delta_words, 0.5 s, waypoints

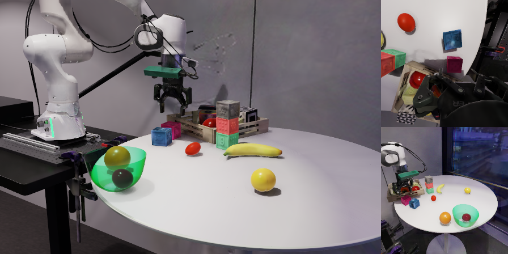R -67 284 1307, -3 100 2, -88 -4 46, 83. Camera 375, 0 25 97, 100 0 0

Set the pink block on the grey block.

R left 2 down 60 tipnear 1 tipright 2 close 1
